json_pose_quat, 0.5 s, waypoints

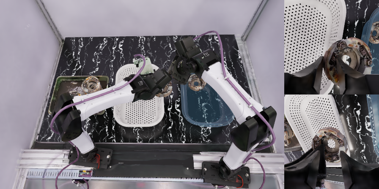R 323 -30 242, 44 30 -85, -21 -88 -42, 41. L 302 47 186, 73 5 -68, 30 -92 26, 28. Camera -161 -2 973, 47 10 -88, 13 -99 -4
{"right": {"position": [0.323, -0.030, 0.242], "rotation": [0.188, -0.950, 0.150, -0.201], "gripper": 0.041}, "left": {"position": [0.302, 0.047, 0.186], "rotation": [0.059, 0.896, 0.191, 0.396], "gripper": 0.028}}

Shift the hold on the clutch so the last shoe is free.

{"right": {"position": [0.311, -0.042, 0.224], "rotation": [0.143, -0.959, 0.158, -0.185]}, "left": {"position": [0.312, 0.048, 0.196], "rotation": [0.052, 0.879, 0.211, 0.425], "gripper": 0.000}}
